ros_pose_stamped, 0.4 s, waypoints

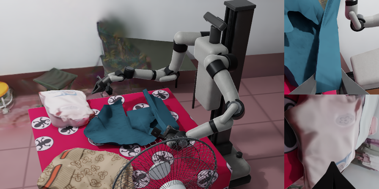R 629 -244 141, 84 5 -53, 53 3 85, 0. L 306 156 83, -28 -95 -12, -44 2 90, 21. Camera 928 1435 1275, -28 -78 -56, -94 34 0
right_pose: {position: {x: 0.6289, y: -0.2444, z: 0.1405}, orientation: {x: 0.603, y: 0.636, z: 0.351, w: 0.331}}
right_gripper: {position: 0.0000}
left_pose: {position: {x: 0.3058, y: 0.1557, z: 0.0832}, orientation: {x: 0.699, y: -0.268, z: 0.050, w: 0.661}}
left_gripper: {position: 0.0207}

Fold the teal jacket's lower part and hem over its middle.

right_pose: {position: {x: 0.6289, y: -0.2446, z: 0.1405}, orientation: {x: 0.603, y: 0.636, z: 0.351, w: 0.331}}
left_pose: {position: {x: 0.3047, y: 0.1539, z: 0.0829}, orientation: {x: 0.696, y: -0.270, z: 0.046, w: 0.664}}
left_gripper: {position: 0.0000}
